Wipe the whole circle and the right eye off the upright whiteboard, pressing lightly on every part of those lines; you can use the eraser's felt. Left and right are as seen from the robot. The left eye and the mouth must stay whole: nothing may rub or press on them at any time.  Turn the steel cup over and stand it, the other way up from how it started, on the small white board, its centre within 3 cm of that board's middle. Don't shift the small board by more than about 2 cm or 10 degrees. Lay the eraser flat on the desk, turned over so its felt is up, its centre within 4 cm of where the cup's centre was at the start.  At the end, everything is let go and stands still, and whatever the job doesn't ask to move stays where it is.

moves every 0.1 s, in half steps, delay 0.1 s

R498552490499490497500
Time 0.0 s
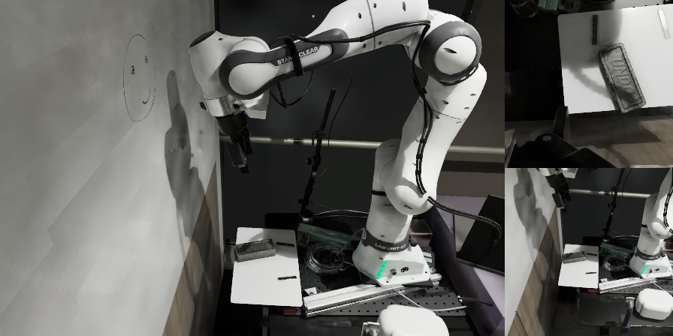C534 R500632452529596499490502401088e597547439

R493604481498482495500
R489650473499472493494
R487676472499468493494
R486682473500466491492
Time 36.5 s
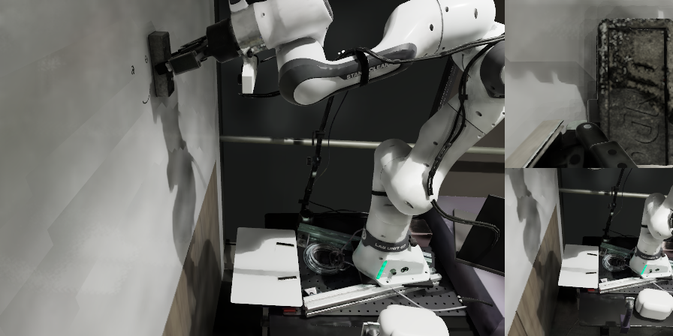C534 R454557435407536508492499400051e625551435

R525420419
R501456432
R481484460495502496490
R472502493494504495490
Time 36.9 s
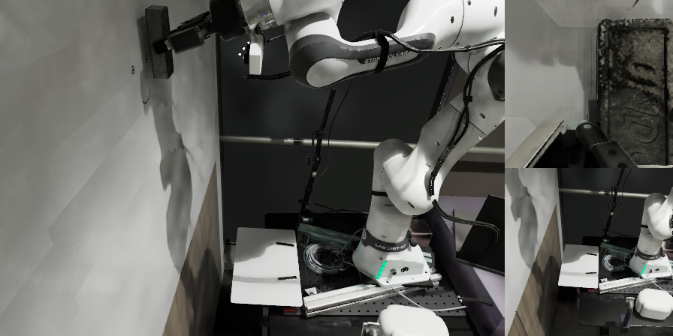C534 R457544424407535507494502400051e627552434

R469508510494504495490
R472506509495504496490
R475502506495504497490
R488500503
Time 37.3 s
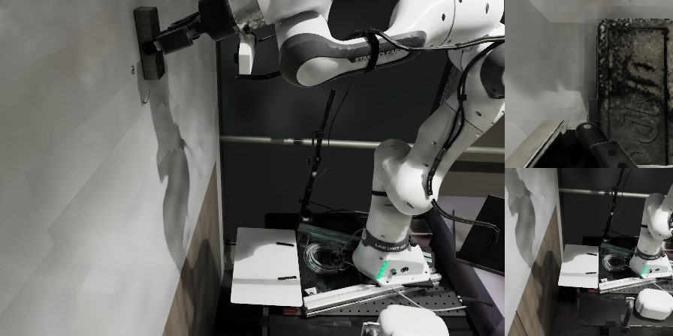C534 R452545424407537507493502400051e623551434

R488500503
R488500503
R488500503
R488500503
R488500503
R488500503
R488500503
R488500503
R488500503
R488500503
R488500503
R488500503
R488500503
R488500503
R517500501
R545502499
R583500469
R622500438
R651504401495502496490
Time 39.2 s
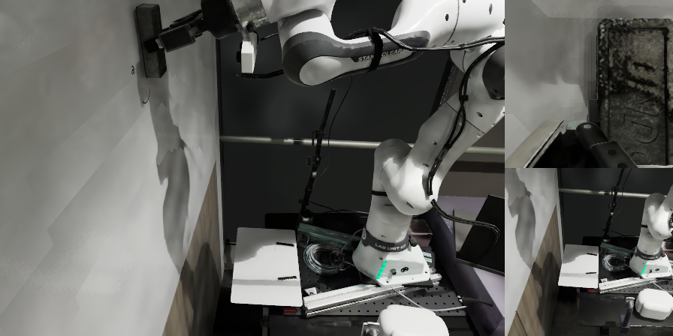C534 R455543422407536507493502400051e626552433

R667508380495502496490
R672510371495504496490
R668514369495506497490
R662514369495506497490
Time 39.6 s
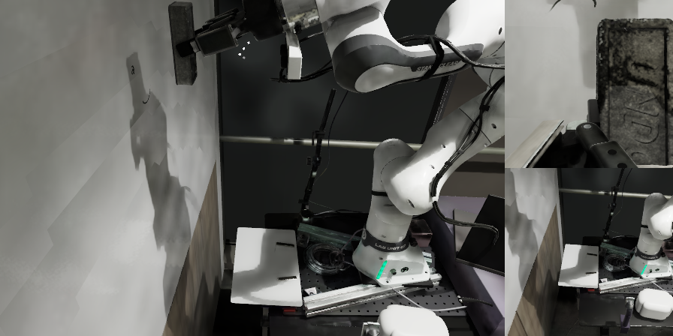C534 R475540402407536506495502400051e640558430

R656516370495506497490
R611518420495506496490
R566516467494506495490
R529514505494508495490
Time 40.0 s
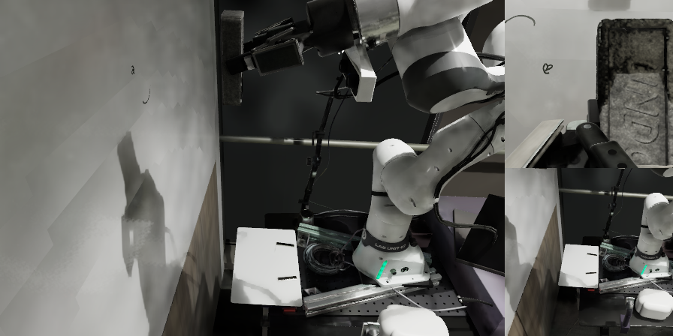C534 R495540381407535506495503400051e651566427

R509514518494506495490
R506516516494506495490
R506514516494506495490
R507512512495504496490
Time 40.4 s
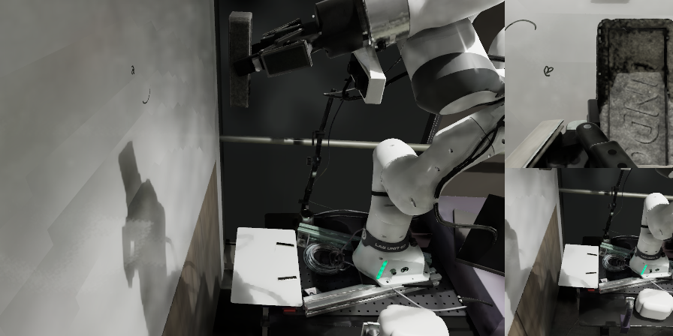C534 R496540381407536507493502400051e652568427

R506508510
R506504505
R507502503
R505500503
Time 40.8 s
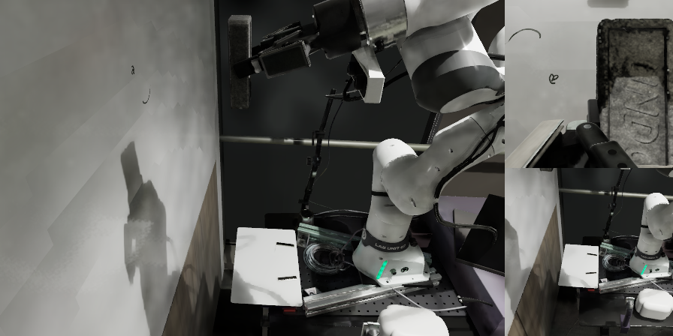C534 R497541382408538507492500400051e652568427

R505502503
R504502502
hold
hold
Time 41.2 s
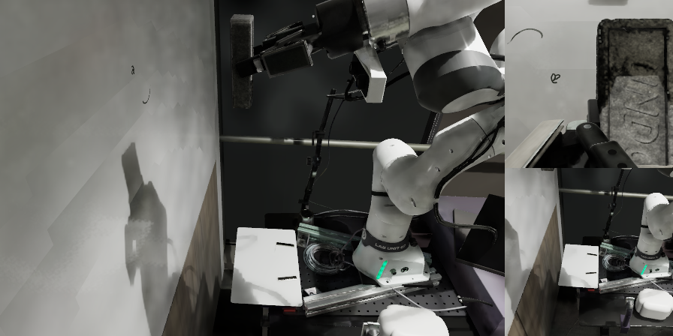C534 R497541383408538508492500400051e653568427

hold
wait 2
R493544506500520500490
R488586512500542500490
R482622518502560501490
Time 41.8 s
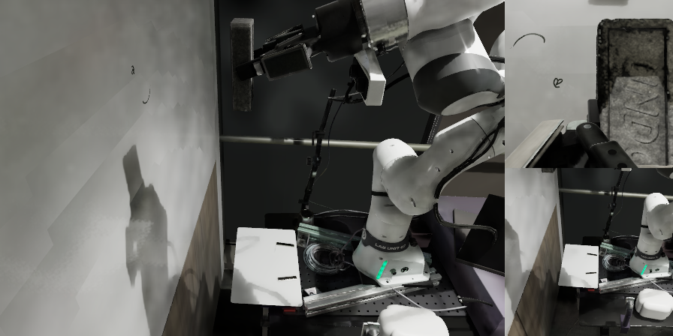C534 R497544383409539510488499401051e653569425

R479636525505572504490
R478634532506576507490
R480628537506576507490
R483622536506576507490
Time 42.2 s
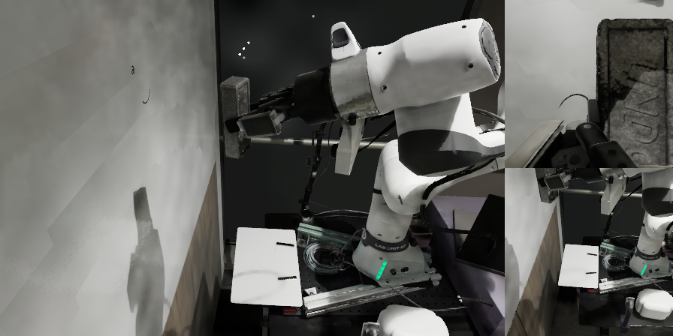C534 R494567385418542539457499410051e652575408

R483618532506574507490
R484616524506572505490
R483616516505570504490
R487620514503568504490
